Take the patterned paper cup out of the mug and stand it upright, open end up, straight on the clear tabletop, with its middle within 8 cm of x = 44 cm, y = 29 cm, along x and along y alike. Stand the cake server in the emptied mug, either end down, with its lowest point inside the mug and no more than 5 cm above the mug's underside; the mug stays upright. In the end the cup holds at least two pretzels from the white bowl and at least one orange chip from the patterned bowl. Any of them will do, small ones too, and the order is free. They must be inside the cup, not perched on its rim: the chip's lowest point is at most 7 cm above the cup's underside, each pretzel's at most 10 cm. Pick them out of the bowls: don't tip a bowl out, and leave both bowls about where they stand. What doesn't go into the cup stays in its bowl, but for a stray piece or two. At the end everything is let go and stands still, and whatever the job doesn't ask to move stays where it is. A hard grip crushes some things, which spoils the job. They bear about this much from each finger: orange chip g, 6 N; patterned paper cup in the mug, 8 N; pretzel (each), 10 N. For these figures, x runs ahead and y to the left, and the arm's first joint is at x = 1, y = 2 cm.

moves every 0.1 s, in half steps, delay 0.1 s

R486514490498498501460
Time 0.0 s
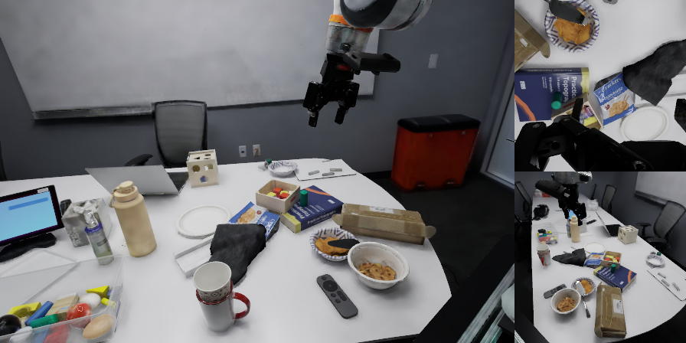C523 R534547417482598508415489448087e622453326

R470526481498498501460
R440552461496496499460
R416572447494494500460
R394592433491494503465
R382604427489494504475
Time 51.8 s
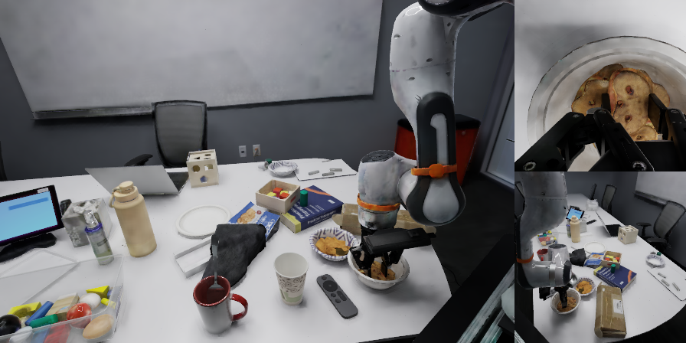C523 R567646390508599494401508494040e584477380

R506500498
R506500498
R506500498
R506500498
R506500498
R505490502
R504482505
R505464507500498500500
R501448508501496502500
R496424508503492508500
R496406508503490509500
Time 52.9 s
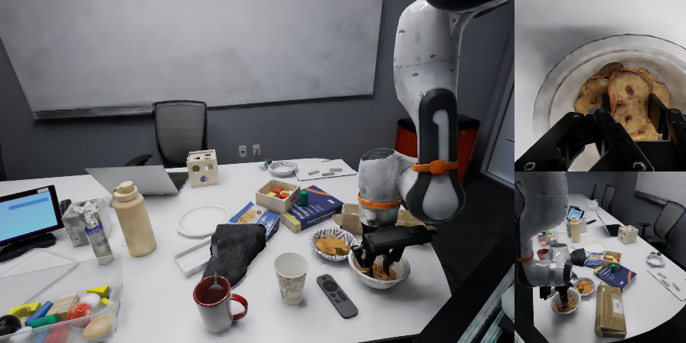C523 R568643391509599493401508492040e588474379

R498408505505490509500
R502416506505494507500
R503438503504496505500
R502458499
R500474500
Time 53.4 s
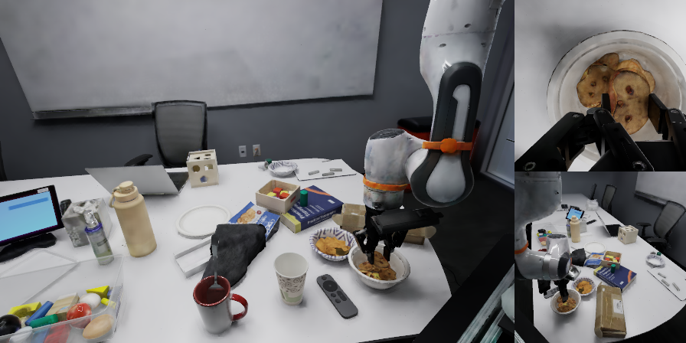C523 R568633392504600494401503487040e598466374

R498482501
R494484502
R493484505
R496486506
R499488504
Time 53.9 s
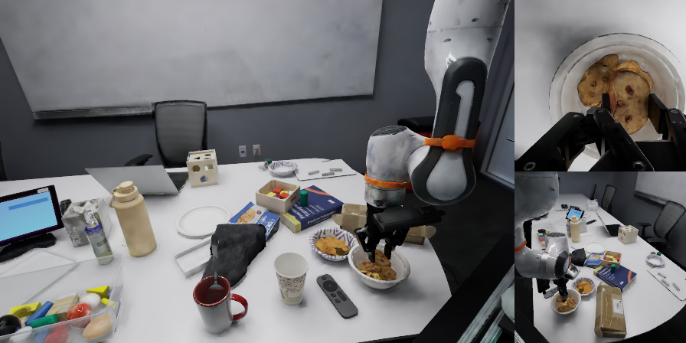C523 R567631391504600494401503487040e600465372

R501494502
hold
hold
hold
hold
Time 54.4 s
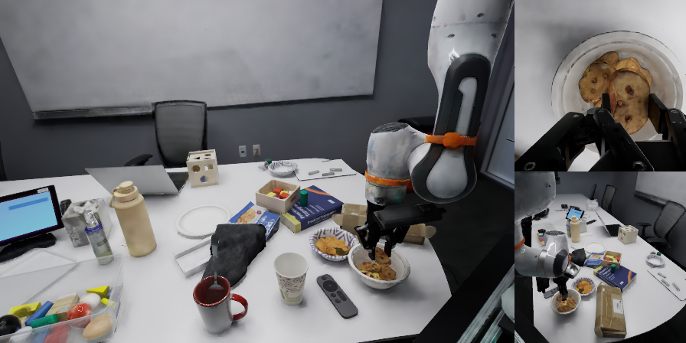C523 R568630392504600495401503487040e601463370

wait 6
R485484499
R473466496
R456440494
R449418499
R436412499506496498500
R432416498509494497500
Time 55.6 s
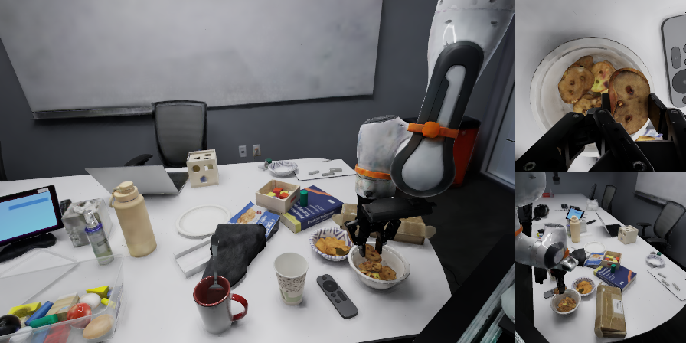C523 R557622389502600492401501489040e602460364

R413440494509490497500
R394460492510488499500
R377480492506488500500
R363494488505490502500
R354504487503490503500
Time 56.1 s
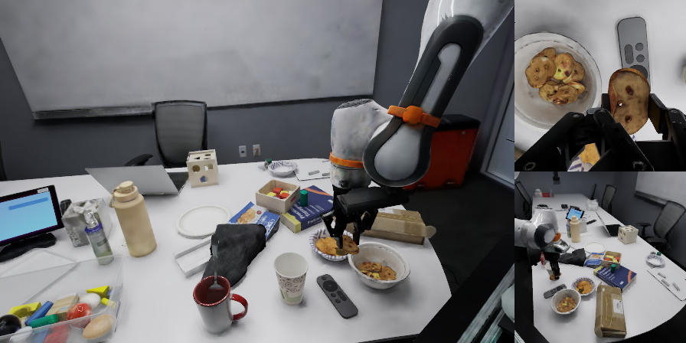C523 R539614386503600498402503481040e599458355

R351512486501490504500
R356516488499492504500
R361518491499492504500
R387518497501494502500e444544551
R410516502e450538538
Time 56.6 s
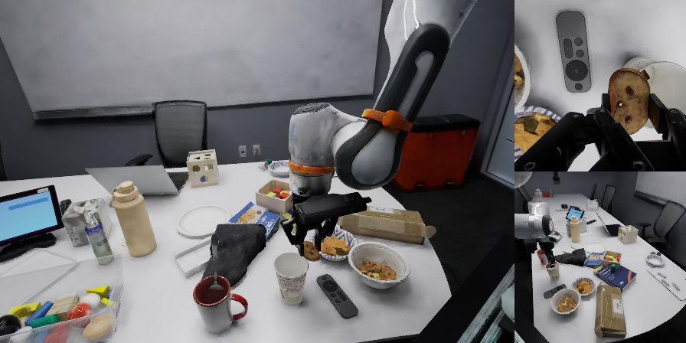C523 R515614381500600499403500474040e592463363

R443514507
R468510511
R484508516
R491508518
R493506517
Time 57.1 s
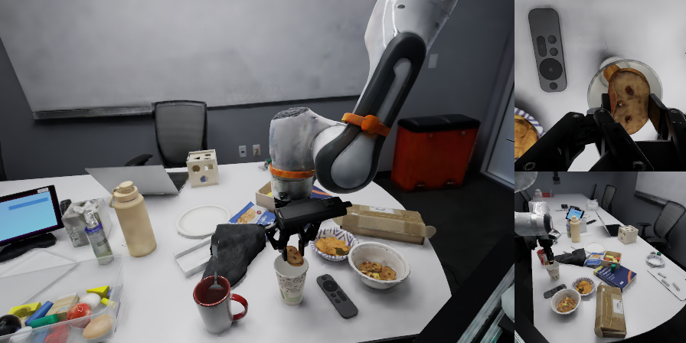C523 R509615380500600498404500473040e587466367

R493506515
R493504511
R494504506
R496502501
hold
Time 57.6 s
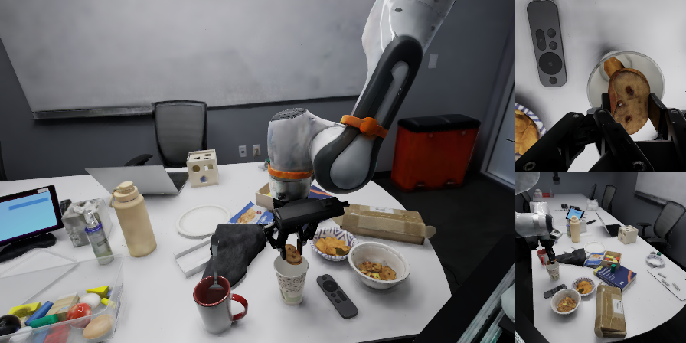C523 R508616382501600500404500474040e587467368

hold
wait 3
R502516499
R502534499
R499548498
R494554496
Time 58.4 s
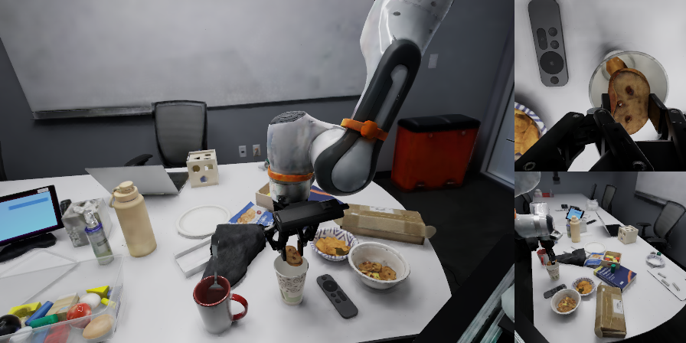C523 R509619382502600501404503473040e585469369

R490554495498500505500
R488550496496500506500
R486536496496500508500
R486520496498500507500
R486508496498500507506
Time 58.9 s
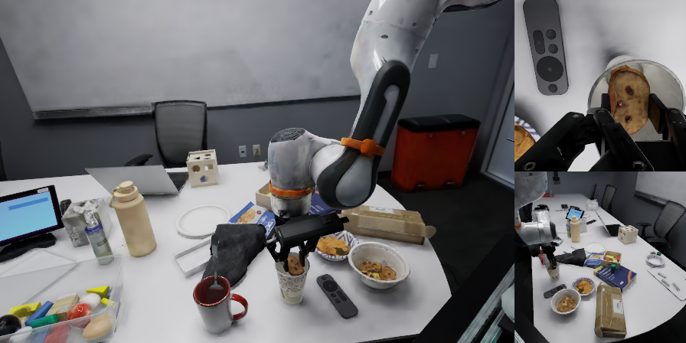C523 R509627382503600501404503473041e581473372

R488500496498500505506
R488498496
R490498495
R494498494
R496500495
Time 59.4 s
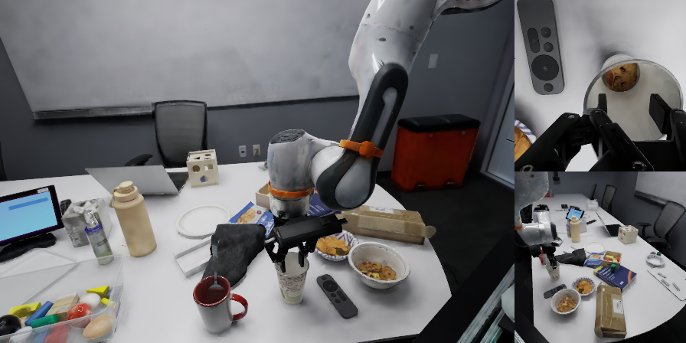C523 R508626383501600501404501473046e581474373

R500500494
R501500496
R503500497
R503500497
hold
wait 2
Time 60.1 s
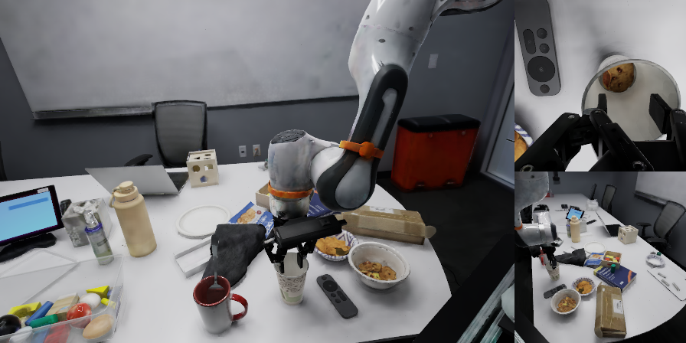C523 R507627382500600500404500473046e581474373

hold
hold
hold
hold
hold
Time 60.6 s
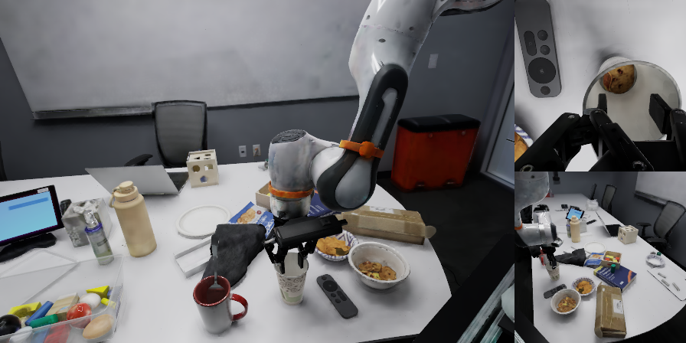C523 R508627382500600499404500473046e581474373

hold
R500476500
R500454500
R501426504
R508404510
R513388519507500495500
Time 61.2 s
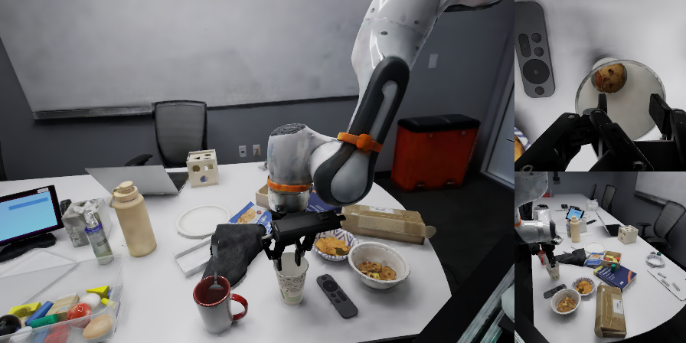C523 R505620381498600496404497474046e584471371

R514382527509498495500
R513382531508498493540
R509386533508498493540
R510404528506500494537
R506420523506500494529
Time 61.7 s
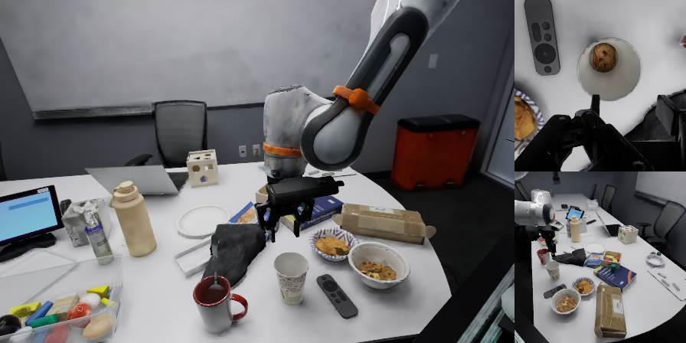C523 R504601385497600498404497473067e592462362

R506446517504500494520
R504466511504500494511
R505480507502500495500
R504486505
R504488505
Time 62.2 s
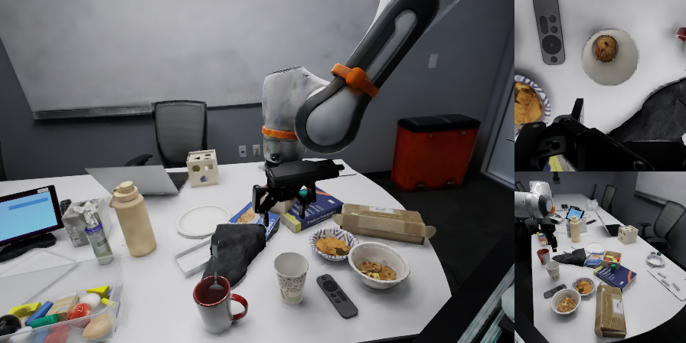C523 R505596387498600499404498473087e595460356

R504488505
R501486504
R499488503
R499492503
hold
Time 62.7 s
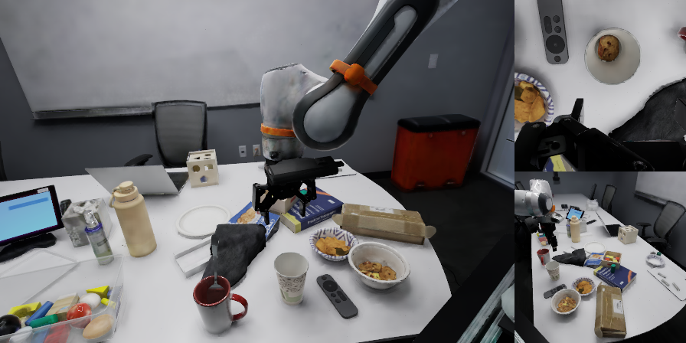C523 R505594387500600500404500473087e595459356

hold
hold
hold
hold
hold
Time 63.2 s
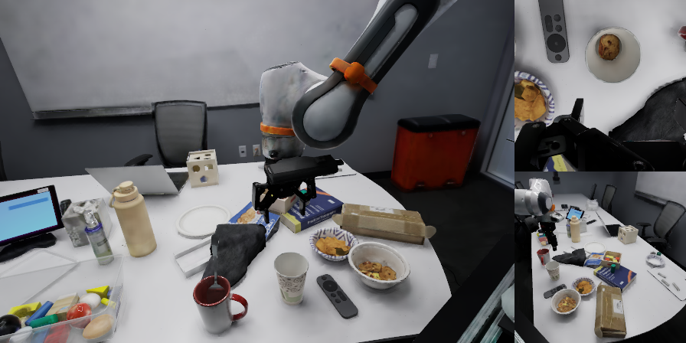C523 R505594387500600500404500473087e595459355

hold
hold
hold
hold
hold
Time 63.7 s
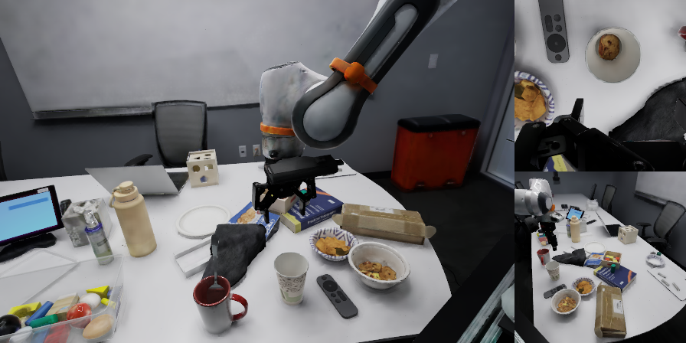C523 R505594387500600500404500473087e595459355

hold
hold
hold
hold
hold
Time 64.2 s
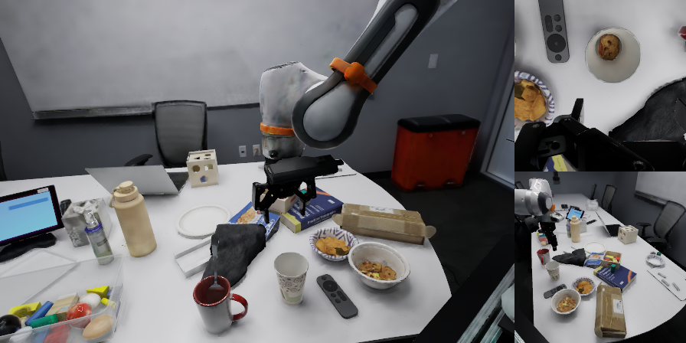C523 R505594387500600500404500473087e595459355

done
